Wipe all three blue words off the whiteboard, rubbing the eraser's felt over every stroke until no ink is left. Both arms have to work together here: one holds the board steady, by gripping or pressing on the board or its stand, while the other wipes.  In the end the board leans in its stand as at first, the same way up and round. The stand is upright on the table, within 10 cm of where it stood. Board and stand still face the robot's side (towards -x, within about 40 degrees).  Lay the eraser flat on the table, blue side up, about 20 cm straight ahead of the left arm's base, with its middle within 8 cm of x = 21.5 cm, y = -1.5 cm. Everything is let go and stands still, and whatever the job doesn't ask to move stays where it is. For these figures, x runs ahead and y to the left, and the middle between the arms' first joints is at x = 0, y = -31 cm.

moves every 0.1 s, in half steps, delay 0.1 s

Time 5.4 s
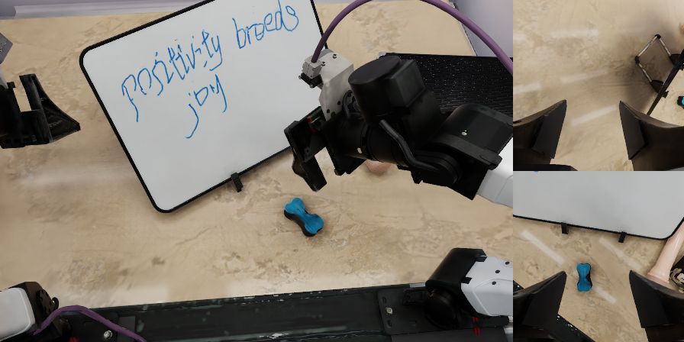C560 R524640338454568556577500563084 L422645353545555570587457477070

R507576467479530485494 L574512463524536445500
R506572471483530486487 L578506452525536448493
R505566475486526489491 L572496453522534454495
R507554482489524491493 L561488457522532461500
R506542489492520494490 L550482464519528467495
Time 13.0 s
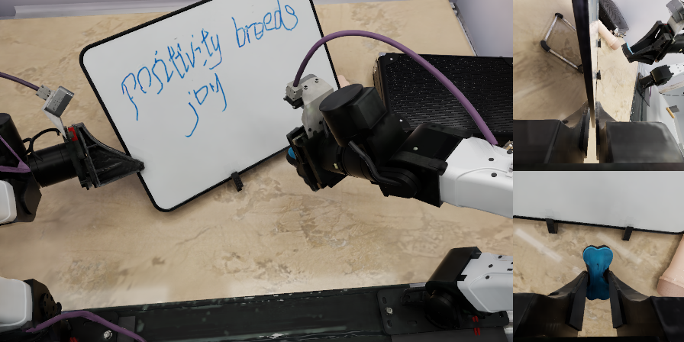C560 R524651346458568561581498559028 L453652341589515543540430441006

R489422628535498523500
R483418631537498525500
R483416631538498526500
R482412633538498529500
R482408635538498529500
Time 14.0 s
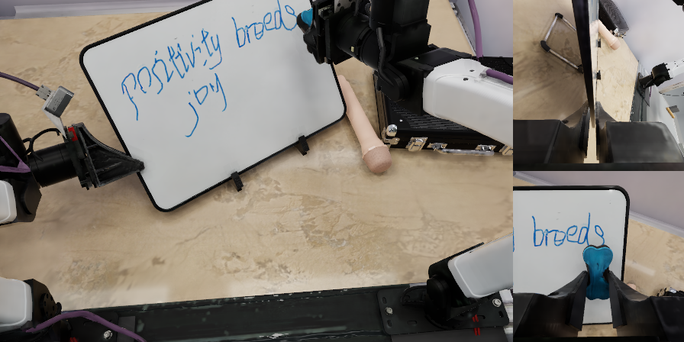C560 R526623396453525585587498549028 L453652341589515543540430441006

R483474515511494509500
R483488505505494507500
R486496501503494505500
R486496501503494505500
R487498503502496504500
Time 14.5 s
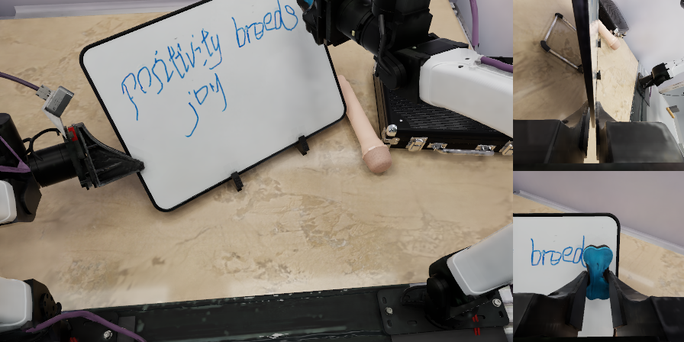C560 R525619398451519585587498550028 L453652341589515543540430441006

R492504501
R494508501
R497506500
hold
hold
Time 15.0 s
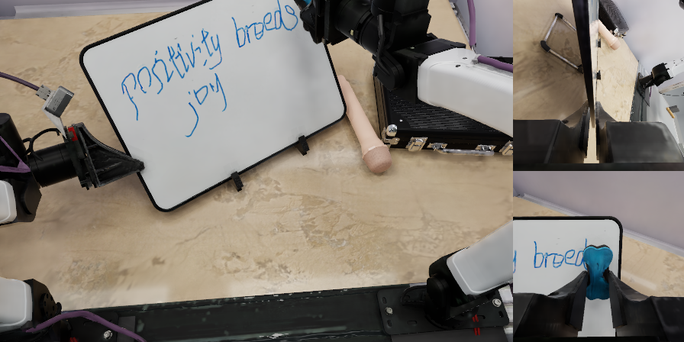C560 R525620398450519585586499551028 L453652341589515543540430441006

hold
R494512526
R487522554502500501500
R482528566
R480534553500500500500
R485528537500502500500
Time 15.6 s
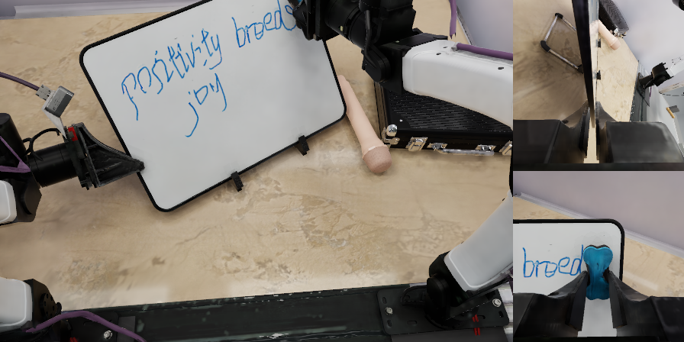C560 R521626406450521584586500551028 L453652341589515543540430441006

R474508510
R461500491503506503500
R442496470502506501500
R424500454
R444506462
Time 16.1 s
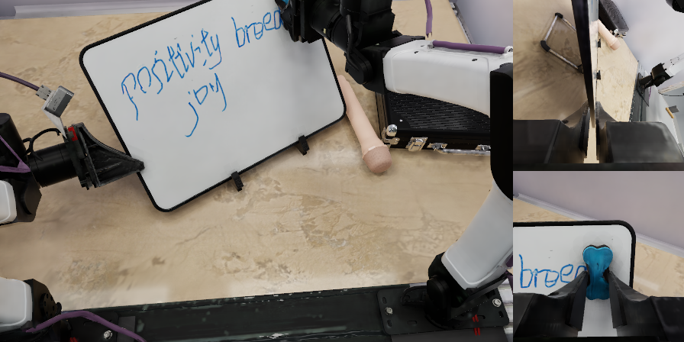C560 R514627406451519585587500550028 L453652341589515543540429442006

R446510459496506499500
R450514457496506499500
R461514463497506497500
R450514457497504497500
R447518454495506496500
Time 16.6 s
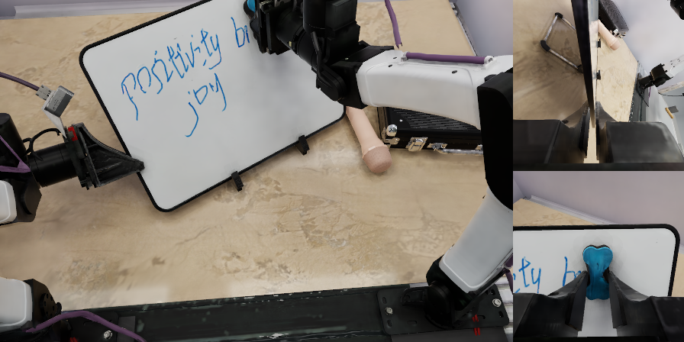C560 R501626399450518585586500551028 L453652341589515543540429442006

R461518463495506496500
R453520459495506496500
R454520462495508496500
R466520472495510496500
R451518462495506496500
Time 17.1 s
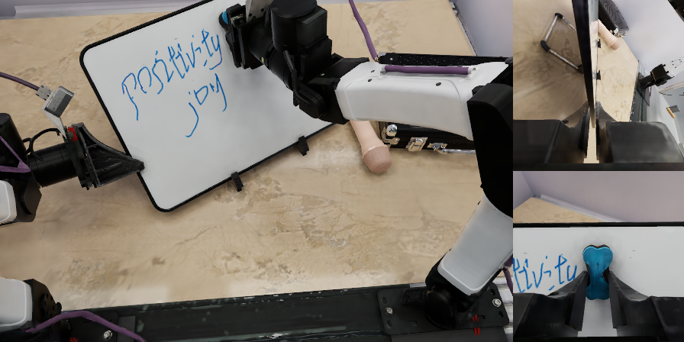C560 R491627391450518585586500551028 L453652341589515543540430441006

R446522459495506496500
R458518469497506495500
R449520461497504495500
R445524457495504493500
R460522467495506493500
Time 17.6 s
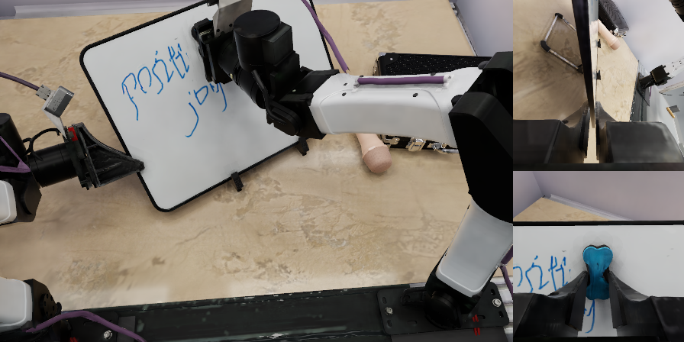C560 R480627384451517585587500550028 L453652341589515543540430441006

R449524458494504495500
R447528457494504492500
R461524468494506492500
R453526459493504489500
R451532455493504489500
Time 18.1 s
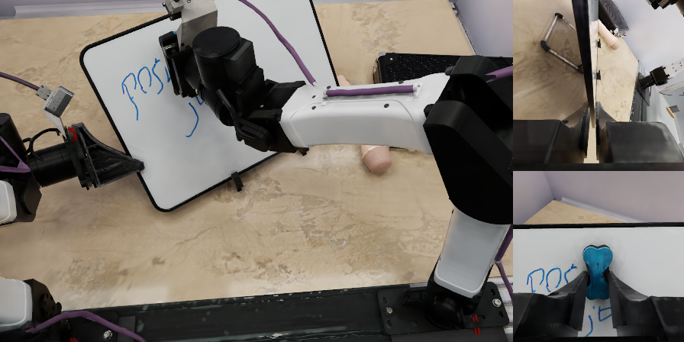C560 R468626377449516584586501552028 L453652341589515543540430441006

R465530467493506489500
R456530459493506489500
R453532456495506488500
R464528468495506488500
R456530459495504488500
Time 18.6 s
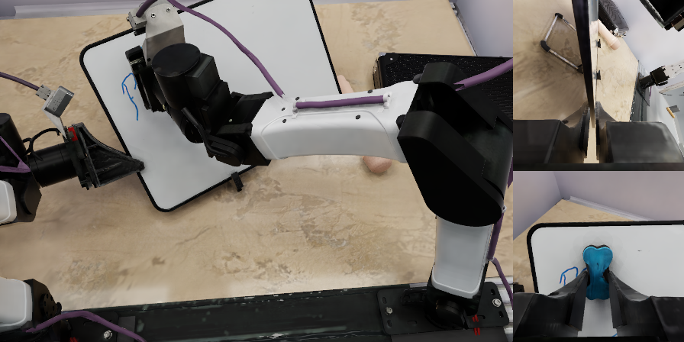C560 R456626369449516584586502552028 L453652341589515543540430441006

R455534458495504488500
R455528460496506489500
R454530455498502490500
R483538458496502492500
R506538464498504493500
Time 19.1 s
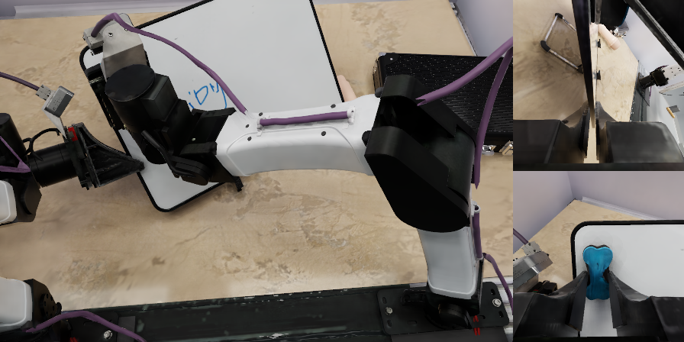C560 R446627362447516584585502553028 L453652341589515543540430441006

R522542469498506493500
R532550470498506493500
R541550472499504494500
R549546475499504494500
R567548485499502494500
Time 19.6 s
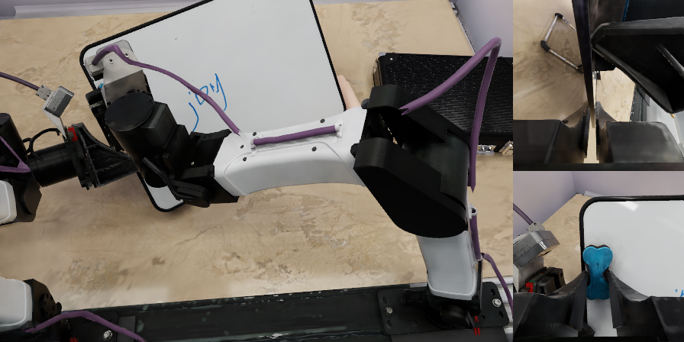C560 R448633357447515584585503553028 L453652341589515543540430441006

R580548493499502492500
R592550501499502492500
R594548505499502489500
R597540517499502489500
R599532524500502490500
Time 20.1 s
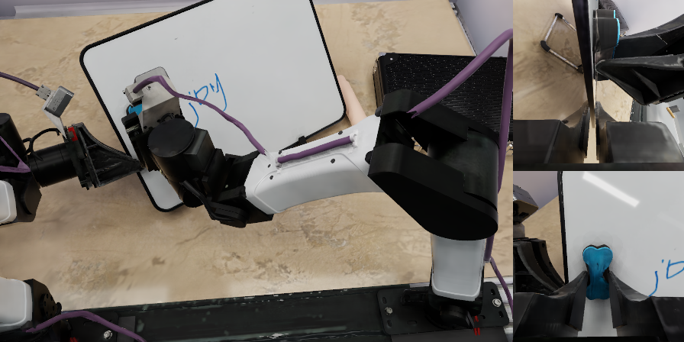C560 R459642354446517582584503554028 L453652341589515543540430441006

R597522536499502489500
R595516544499502486500
R588504554499502486500
R585500557500502487500
R590502558501502486500
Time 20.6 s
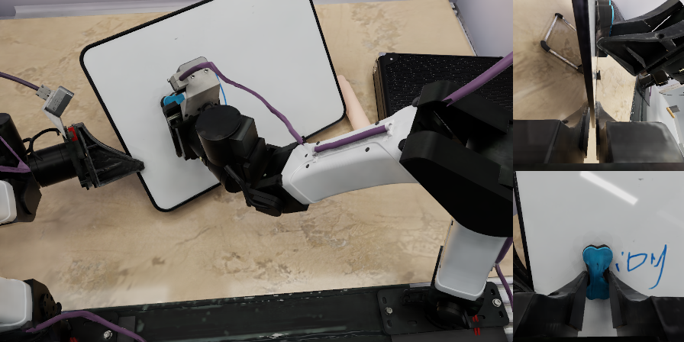C560 R472641362446517582584504554028 L453652341589515543540430441006

R589506552499502486500
R590514545498502483500
R592522542495506483500
R585516510495506481500
R577506478494504479500
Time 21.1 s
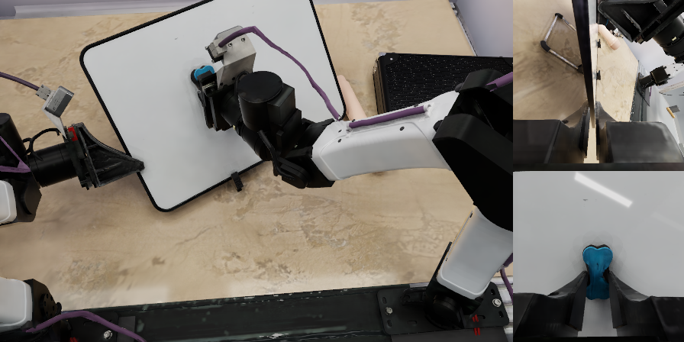C560 R483638372447516583585504553028 L453652341589515543540430441006

R580494452494504479500
R585482440495502483500
R577488447496502486500
R583504446494504485500
R581520448492502481500
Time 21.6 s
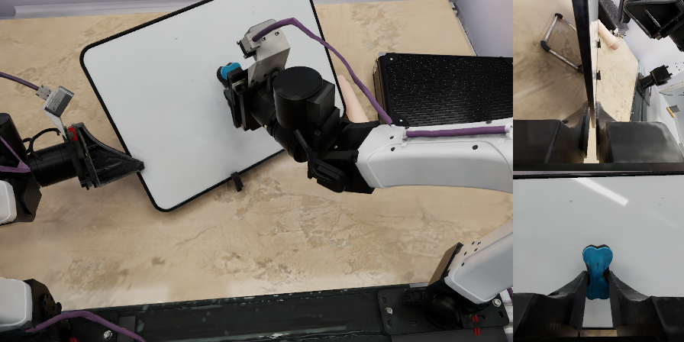C560 R494630365448516584585503552028 L453652341589515543540430441006

R583530446491502480500
R565528458492502481500
R571508455497502487500
R581496448499502492500
R572506453499502492500
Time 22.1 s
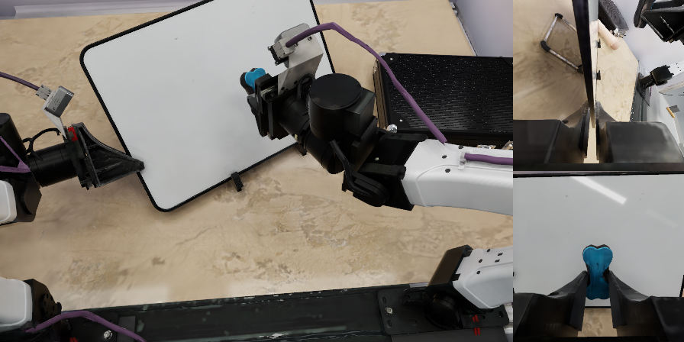C560 R505627358448518584585502552028 L453652341589515543540430441006

R551510469499502492500
R527534486496502486500
R518560491491502480500
R516556493491502480500
R516552493492502481500
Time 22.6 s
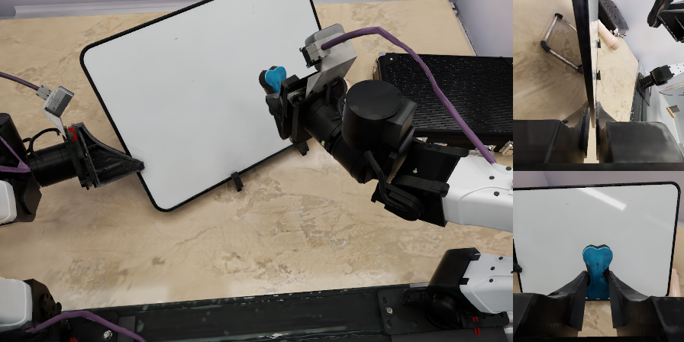C560 R510622354448514584585504552028 L453652341589515543540430441006

R515546494493502484500
R511530496496502489500
R506510499
hold
R500494500
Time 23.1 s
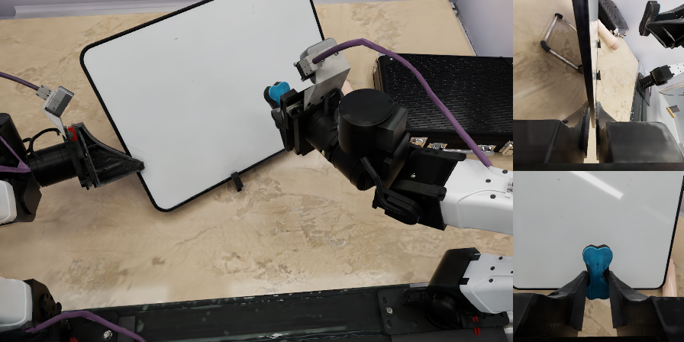C560 R512629354450521584586499552028 L453652341589515543540430441006

R497494500
R497494500
R497494500
R497494500
R497494500
R497494500
R499494502
R499494502
R499494502
R499494502
R499494502
R499494502
R499494502
R499494502
R474496481495496496500 L500502500500500500522
R451496462490490490500 L500502500500500500522
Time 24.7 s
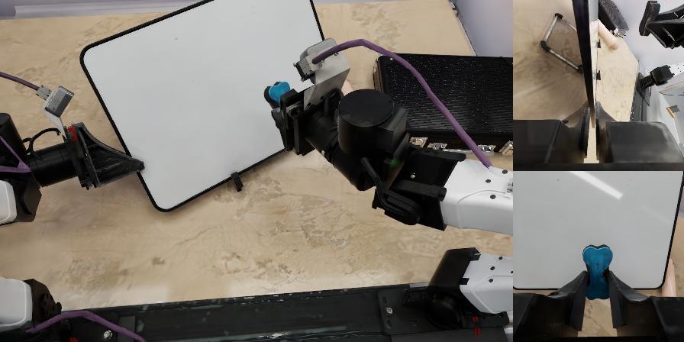C560 R512629353450521584586499552028 L453652341589515543540430441008

R429496447487484484500 L500502500500500500519
R449498461487490487500
R458506463485494483500 L498502499498500499518
R459514459484494479500 L495502496498500499517
R441512446481490476500 L494502495498500499513
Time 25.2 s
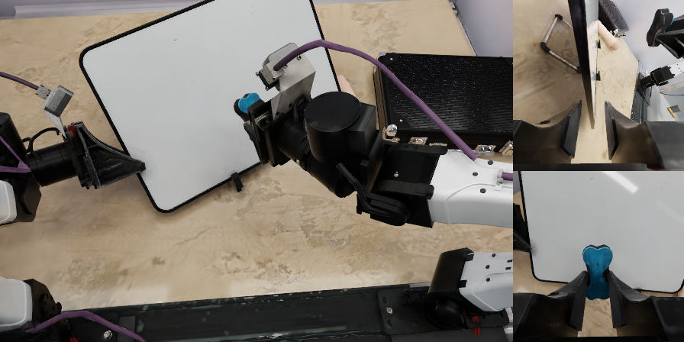C560 R499627345442528577579496561028 L453652341589514543540430440044

R459510459484492482500 L495504493
R462514461484494479500 L476502488497492500500
R463518460482494478500 L460498483497484500500
R442514448482490475500 L444496477499478502500
R459514456485492480500 L460498480500484500500
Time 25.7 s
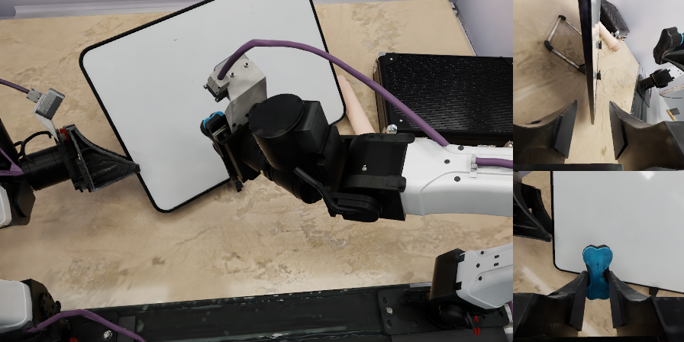C560 R486627336438540568572495569028 L448650339586514549544431443044

R462520461485492477500 L467484481497484500500
R461526463483492476500 L471470482494484498500
R440524456482488475500 L463450482494478498500
R455522460485490480500 L470462486496484499500
R458530463484490479500 L479454491491486495500
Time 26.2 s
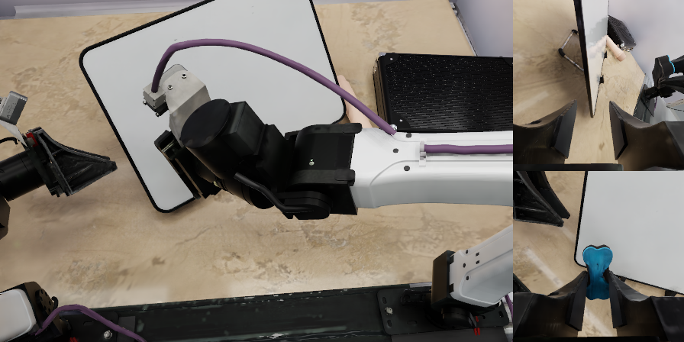C560 R473629329438551560566493574028 L441643337579513560552434446044

R457536467484490479500 L486440499489488494500
R438536465482486478500 L482416503491484495500
R451534465484488482500 L482426506494484498500
R454540468484486479500 L481428508490482497500
R455542473484488482500 L480434509485478493500
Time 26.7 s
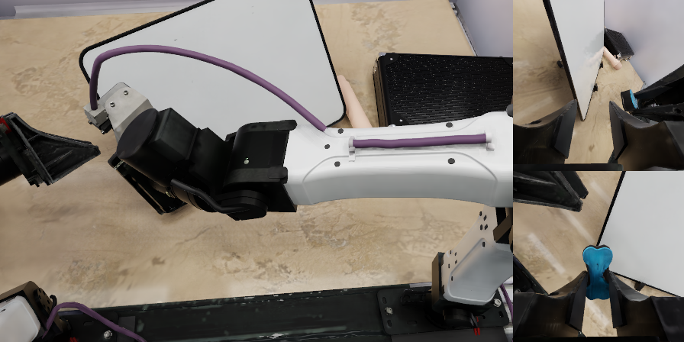C560 R463635325440560552561492579028 L440630336576512564554435447044

R438544475482486480500 L476422511485474493500
R455542476485488483500 L477432512490476497500
R458548479485488480500 L476430511490476497500
R458548481487486481500 L476430511487476494500
R466532485489490486500 L476448511487478494500
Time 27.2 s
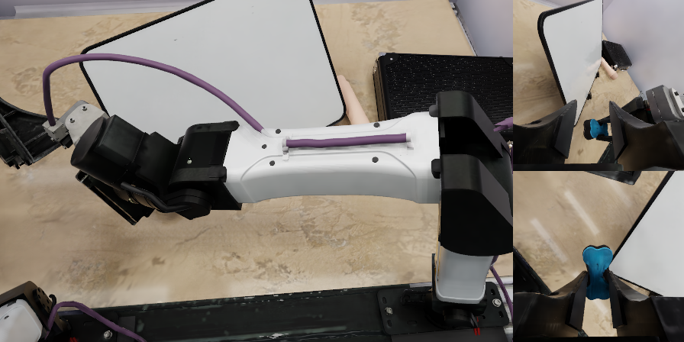C560 R450642323441568544555494583028 L438617336570512570558432454044

R485526487492492488500 L482466509490484497500
R510516488495496488500 L486492507490488497500
R514514489496496489500 L491496505493492496500
R513514490496496489500 L492492506496492499500
R513512490496496489500 L491490508497492500500
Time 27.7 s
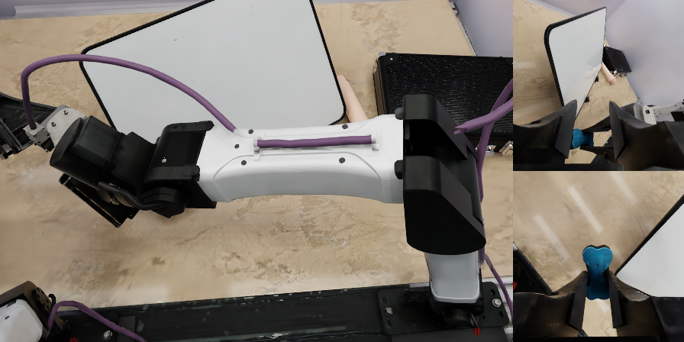C560 R447644323441569542554495584028 L437614337567514573559430459044

R512512492498496490500 L492490506497494500500
R507506495498498493500 L493492505
L495500503
L496506502
R497496500 L496506502
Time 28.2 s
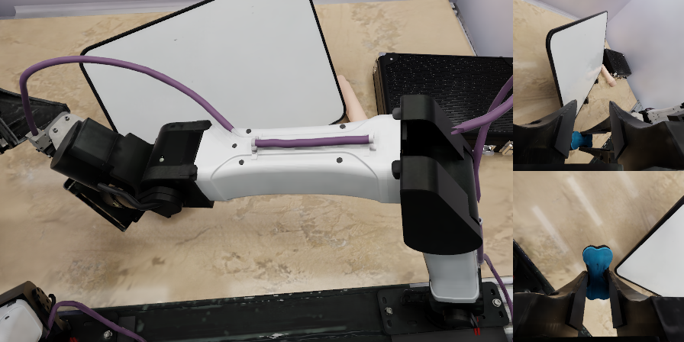C560 R449645321444573539552495585028 L436612337565514574560430461044

L499504502
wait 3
R496502502 L483496524
R490508502 L466492547503500503500
R489512501500498500500 L455486564
R466526503497496497500 L449480575507498504500
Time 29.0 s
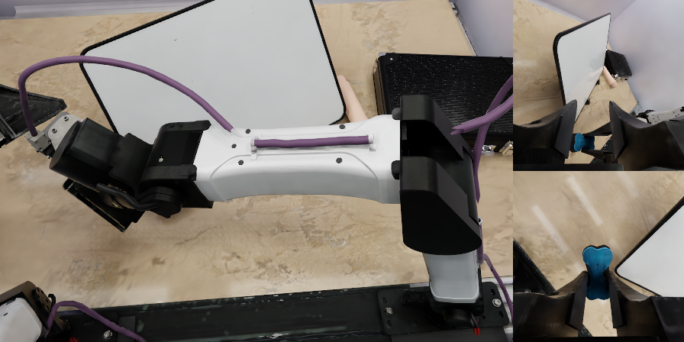C560 R449646321444573539552494585028 L432612343565516574559427465044

R447536505495492496500 L451472573511498506500
R437540505494490495500 L453466567514498509500
R442552504490490490500 L449464572514498509500
R447554505490488487500 L448470573511498506500
R451548506489490488500 L450474570509498505500
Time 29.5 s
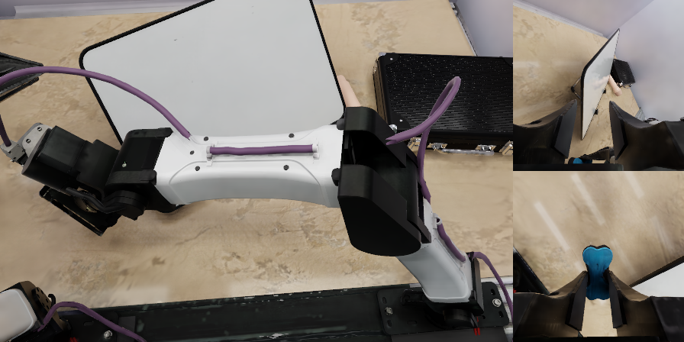C560 R436654322444576534547496588028 L423610357564516575559428465044

R452554508489490486500 L466478547509498505500
R459556506489490486500 L482482522509498505500
R464554506489490486500 L495484506507498504500
R485558506490492484500 L496484502507500504500
R501554508491496485500 L497484500506500502500
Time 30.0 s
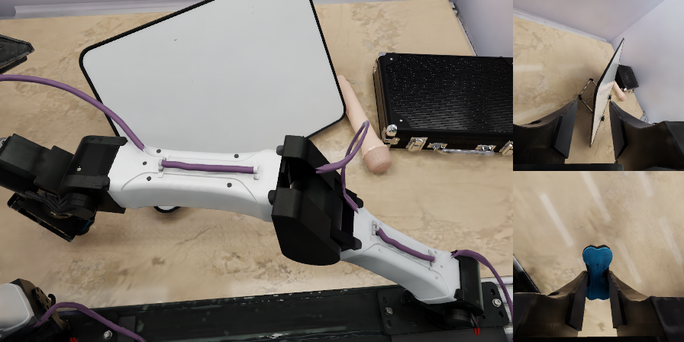C560 R423662321444579526541498591028 L419609363563515576560429464044

R512548510495498488500 L497486500
R513536513495500491500 L500486500
R509528515 L500488500
R507528516 L503490500
R509530518 L501492498
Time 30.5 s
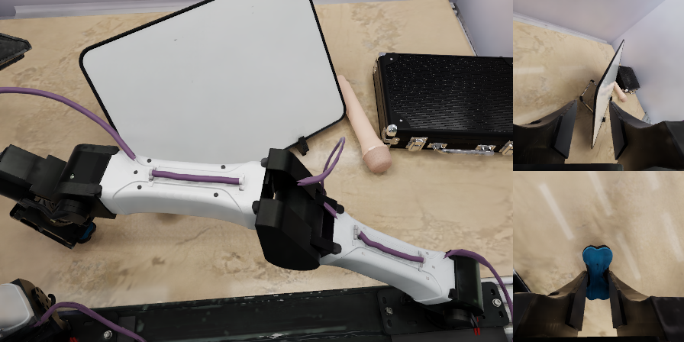C560 R423668320447582524539498592028 L418608363563514577561430463044

R509530518 L503496497
R509534518 L503498497
R509536518 L503498497
R506526518 L503498497
R503516518 L503498497
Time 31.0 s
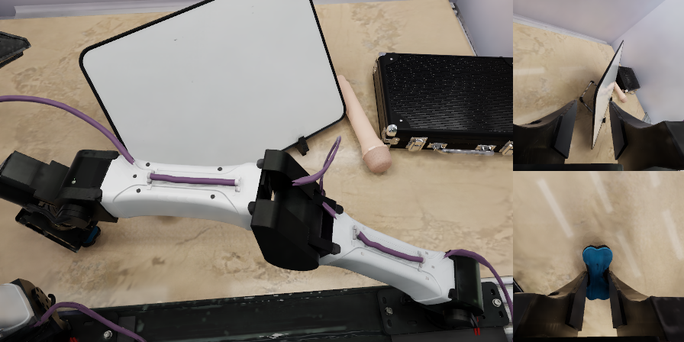C560 R424672320449583523539498592028 L418608363563514577561430463044

R505512519 L503500497
R505514519
R508514519
R508512519
R507512516
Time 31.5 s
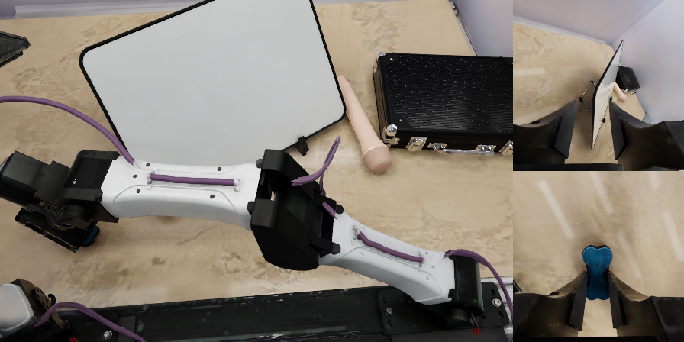C560 R424672321448582523539499592028 L418608363563514576561431462044

R505506512
R499496504
R497494497
R497494495
R498496496
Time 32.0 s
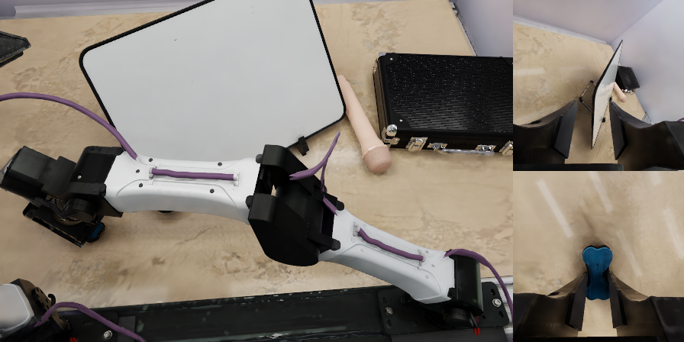C560 R424674323449583524540499591028 L419607363563514576561431462044

R499494494
R498494496
R500494497
R500496500
R500496500
R500496500
R500496500
R500496500
R500496500
R500496500
R500496500
R500496500
R500496500
R500496500502500501528
R500496500502500501528
R500496500502500501523
R499494502
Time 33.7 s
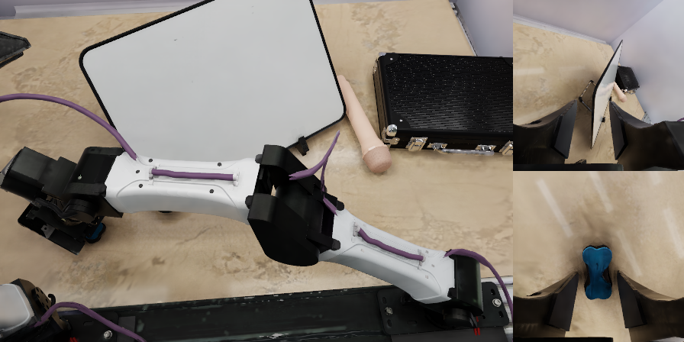C560 R425675323450583523540499591055 L419608363563514576561431462044

R497490503
R496490502
R496488502
R499462502
R499438502
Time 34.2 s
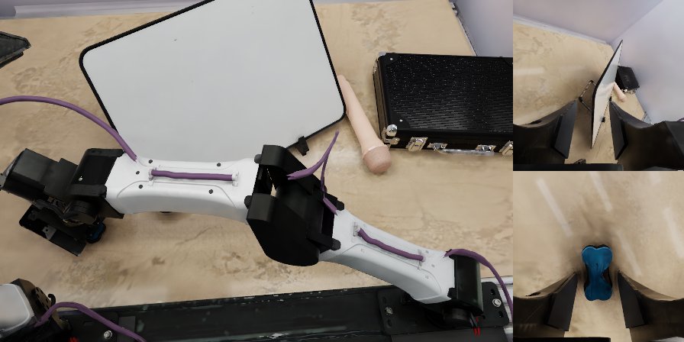C560 R425675323449583523540499592055 L419608363563514576561431462044

R517412495
R535390492
R561390485
R576396482
R558438486499500492500
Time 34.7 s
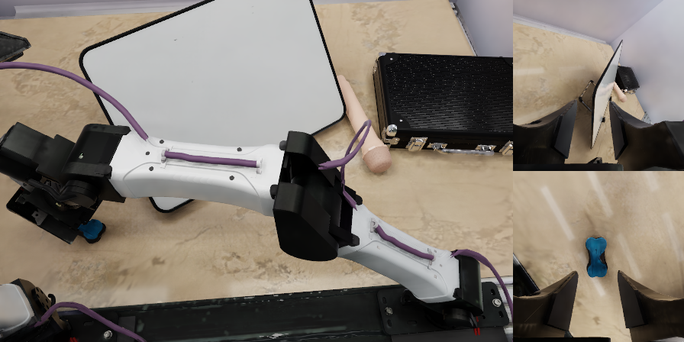C560 R429654322445580524540500592055 L419608363563514576561431462044

R537482489498500490500
R520524491497500487500
R516544493497500485500
R516544493497500485500
R514540493497500485500
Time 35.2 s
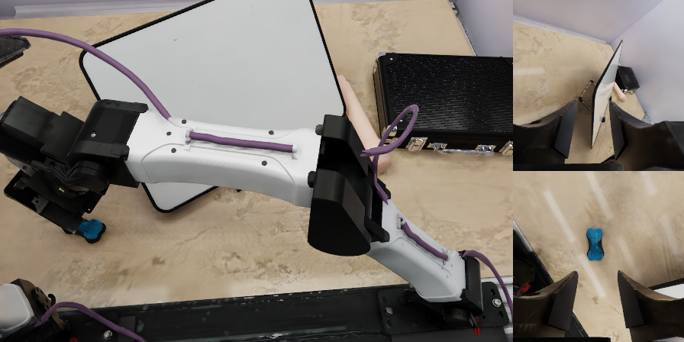C560 R432647321444579525540500592055 L419608363563514576561431462044

R511538493497500487500
R507534495498500490500
R500528497499500494500
R497520497
R497512497
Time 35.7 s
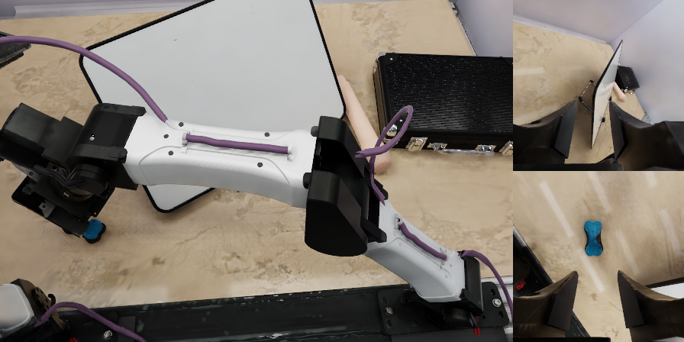C560 R434651321449582524540499592055 L419608363563514576561430462044

R497504497
R497496500
R497494500
R499494502
R499494502
R499494502
R499496502
R499496502
R499494502
R499494502
R497494503
R499494502
